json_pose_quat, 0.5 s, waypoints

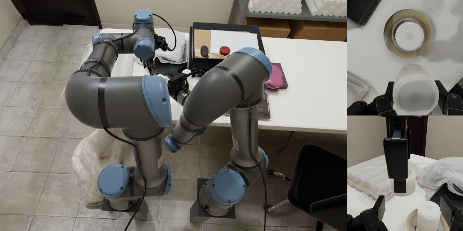R 497 73 198, 74 62 -25, 64 -77 0, 72. L 551 141 181, 0 0 -100, -78 -62 0, 53. Camera -181 -4 972, 52 1 -85, 5 -100 2
{"right": {"position": [0.497, 0.073, 0.198], "rotation": [0.209, -0.744, -0.270, -0.574], "gripper": 0.072}, "left": {"position": [0.551, 0.141, 0.181], "rotation": [0.001, -0.900, 0.435, -0.001], "gripper": 0.053}}

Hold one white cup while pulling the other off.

{"right": {"position": [0.502, 0.075, 0.189], "gripper": 0.073}, "left": {"position": [0.561, 0.131, 0.181], "rotation": [0.001, -0.906, 0.423, -0.001], "gripper": 0.040}}
